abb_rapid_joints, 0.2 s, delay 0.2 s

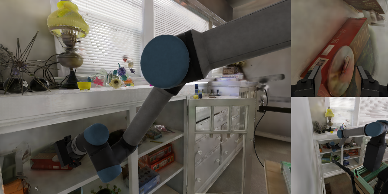R joints -167 15 40 -203 -98 -85, 853 299 97, 85 6 -52, 52 3 85, 42. Camera 193 554 421, 61 -79 -11, -79 -61 -2
MoveAbsJ [-167.0,14.7,40.1,-202.7,-97.8,-84.8], vmax, fine, tool0;
g_MoveTo 42.2;

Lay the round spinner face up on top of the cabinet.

MoveAbsJ [-167.2,15.7,37.8,-201.0,-97.7,-85.1], vmax, fine, tool0;
g_MoveTo 42.5;
